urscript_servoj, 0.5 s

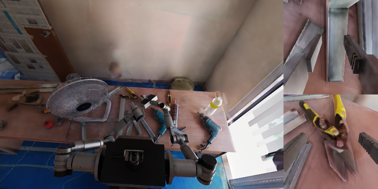R joints 146 -103 -88 -30 40 47 -56, 653 12 64, 55 65 -53, 73 -68 -9, 68. L joints -118 -125 138 -75 8 115 -77, 414 35 66, 15 1 -99, 39 -92 5, 29. Camera -134 -24 1275, 57 1 -82, 5 -100 2
servoj([2.5460, -1.7920, -1.5360, -0.5166, 0.6971, 0.8167, -0.9725]) # right
rq_move(67) # right
servoj([-2.0536, -2.1843, 2.4107, -1.3172, 0.1416, 2.0026, -1.3376]) # left
rq_move(175) # left

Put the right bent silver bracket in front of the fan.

servoj([2.6534, -1.8044, -1.5093, -0.2231, 0.8015, 0.6632, -1.2245]) # right
rq_move(66) # right
servoj([-1.9833, -2.1474, 2.4441, -1.3595, 0.1513, 1.9553, -1.3437]) # left
rq_move(192) # left
